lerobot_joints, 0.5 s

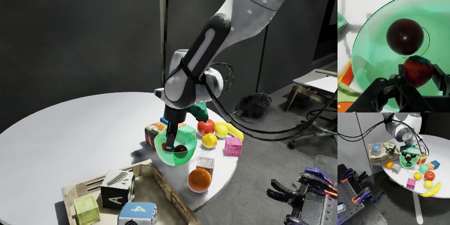R joints -11 42 5 -111 8 159 -44, 639 -58 58, 13 9 -99, -49 87 2, 45. Camera 211 578 566, 50 -75 -44, -83 -56 0
{"j1.pos": -11.2, "j2.pos": 41.9, "j3.pos": 5.1, "j4.pos": -110.6, "j5.pos": 7.7, "j6.pos": 159.2, "j7.pos": -43.6, "grip.pos": 51}

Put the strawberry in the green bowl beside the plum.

{"j1.pos": -11.0, "j2.pos": 42.1, "j3.pos": 5.0, "j4.pos": -111.1, "j5.pos": 7.5, "j6.pos": 161.2, "j7.pos": -43.6, "grip.pos": 5}
